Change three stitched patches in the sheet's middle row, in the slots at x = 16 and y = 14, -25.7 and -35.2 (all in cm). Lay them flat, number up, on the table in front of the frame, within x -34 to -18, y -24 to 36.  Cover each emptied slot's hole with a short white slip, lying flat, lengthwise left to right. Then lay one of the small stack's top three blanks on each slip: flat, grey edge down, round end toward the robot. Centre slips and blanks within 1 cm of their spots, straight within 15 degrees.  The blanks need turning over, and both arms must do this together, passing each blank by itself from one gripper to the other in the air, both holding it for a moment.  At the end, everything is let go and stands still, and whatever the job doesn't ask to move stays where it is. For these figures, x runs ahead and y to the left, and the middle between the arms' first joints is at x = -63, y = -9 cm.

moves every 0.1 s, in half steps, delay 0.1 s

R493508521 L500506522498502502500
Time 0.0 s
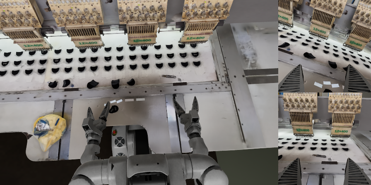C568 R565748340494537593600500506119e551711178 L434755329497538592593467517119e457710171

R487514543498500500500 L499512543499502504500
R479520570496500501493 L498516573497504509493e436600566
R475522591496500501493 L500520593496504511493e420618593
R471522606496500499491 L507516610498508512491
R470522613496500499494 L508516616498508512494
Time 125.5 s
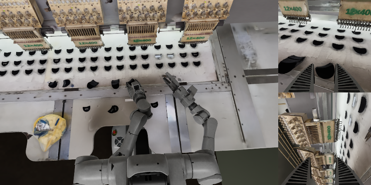C568 R540762383436495576490599498065e573750241 L481790383473556578594499534057e458749249

L502514500
L502512500
L502508500
L502504500
L502504500
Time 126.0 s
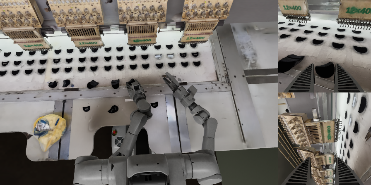C568 R540762383436495576490599498065e573750241 L481791384473556578594499533057e458749249

L502504500
L502504500
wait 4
L500502500
L500504500
L500502500500500500495
L500502500500500500495e507500495
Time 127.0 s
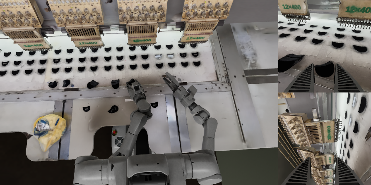C568 R540762383436495576490599498065e573750241 L481792384473556578594498533056e458749249

L500500498500500500495e507500495
L497500496498500500495
L498500500500500500495
L498500500500500500495
L500500500500500500495
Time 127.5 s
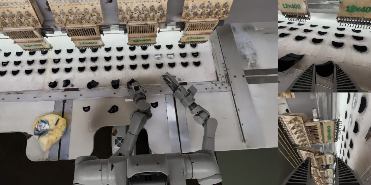C568 R540762383436495576490599498065e573750241 L481792383474557578594498533048e459749248

L500500500500500500495
L500500500500500500508
hold
hold
hold
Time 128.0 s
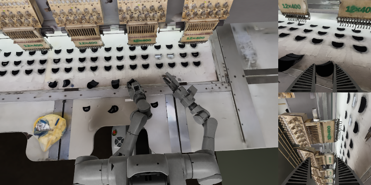C568 R540762383436495576490599498065e573750241 L481792383474557578594498533048e459749248

L500492500
L500486500
L499488496500510500500
L500494490500518502500
L502504486498522500500
L504504485498522500500
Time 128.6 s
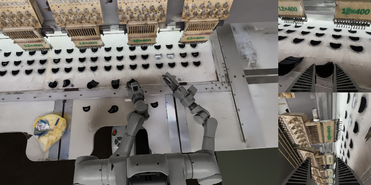C568 R540762383436495576490599498065e573750241 L481790383480557580597498525048e455750246

L501506492500512500500e483502481
L501512496e502500486
L504508497
hold
L500498500500500500514
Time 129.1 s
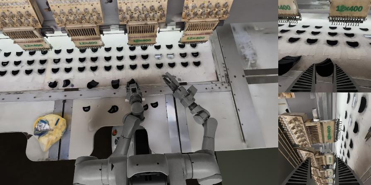C568 R540762383436495576490599498065e573750241 L482792381487557581598498518048e451751243

L500498500500500500511
L498500500500500500506
L498500500
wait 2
L500494500500492500500
Re500500500 L500494500500492500500e515498508
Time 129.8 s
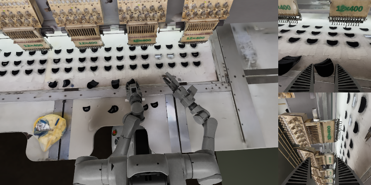C568 R540762383436495576490599498065e573750241 L481792381487557581598498518058e451751243

L506492501500488500500
Re500500500 L503494504500490500500e515498514
Re500500500 L505494505e496500515
L503496504502490500500
Re500500500 L500498502502490500500e506498513
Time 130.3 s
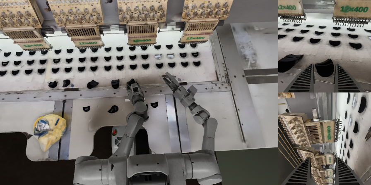C568 R540762383436495576490599498065e573750241 L481791381479557579596499526058e455750245

L505498503502488500500
L501498504500490500500
L505496503
L501500504
L498506502
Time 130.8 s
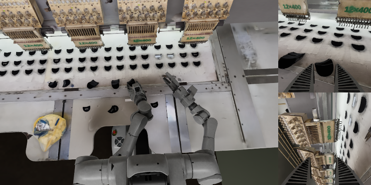C568 R540762383436495576490599498065e573750241 L482791381474557578594498533058e458750247

L496504503
L496504503
L498506502
L498504502
hold
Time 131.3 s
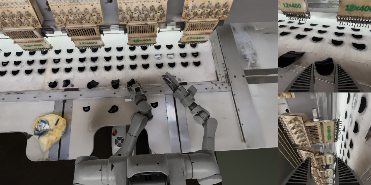C568 R540762383436495576490599498065e573750241 L482793381474557578594498533058e458750247

L498500502500500500495
L498500502500500500495
L498500502500500500495
L500500502500500500495
L502500502500500500495
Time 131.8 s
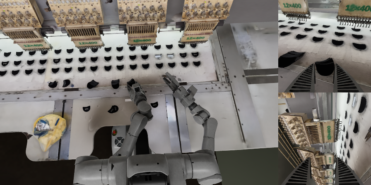C568 R540762383436495576490599498065e573750241 L482793381474557578594498533051e458750247

L502500502500500500495
L500500500502500500495
L500498500502500500495
L502500498500500500495
L502502498500500500495
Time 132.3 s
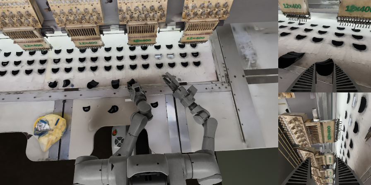C568 R540762383436495576490599498065e573750241 L482792381474557578594498533046e457750248

L502502498500500500508
hold
hold
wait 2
L498486500
L500470500
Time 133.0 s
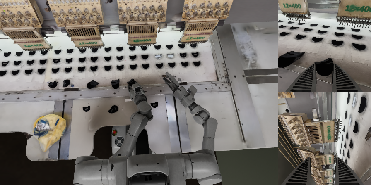C568 R540762383436495576490599498065e573750241 L482792381474557578594498533046e457750247

Re500500500 L500476500e497500507
L503468506502504488500
L506452509504506477500
L508458509507506470500
L511474506507506468500
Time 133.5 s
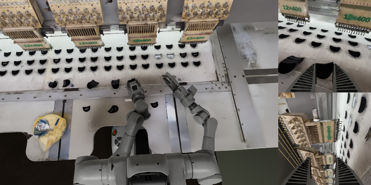C568 R540762383436495576490599498065e573750241 L482783382481557580594487531046e456750246

L509480507507506468500
L511480506507508468500
L509480507507508468500
L509478507507506468500
L511480506507506468500
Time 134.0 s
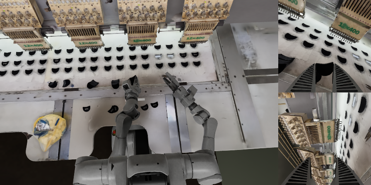C568 R540762383436495576490599498065e573750241 L484778385502554584588459524046e452751239

L513478506507508468500
L511476506507506468500e471502487
L511476506507506468500e468500489
L504478510507506470500
L508480509507506470500
